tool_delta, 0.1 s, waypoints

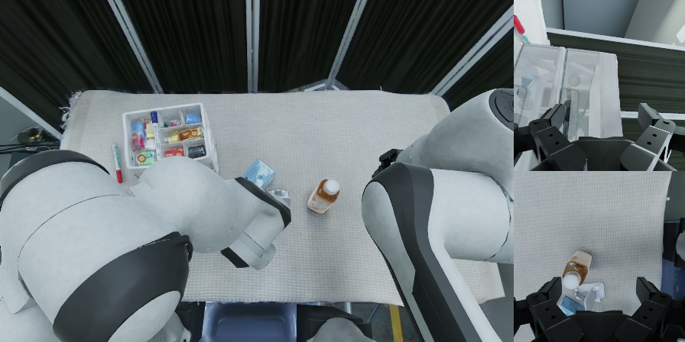R 258 553 151, -1 100 1, -8 1 -100, 85. L -217 692 250, -75 -14 64, 4 -98 -18, 85. Camera 872, 1 94 35, 100 -1 0

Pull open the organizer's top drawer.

L499501504501501500500
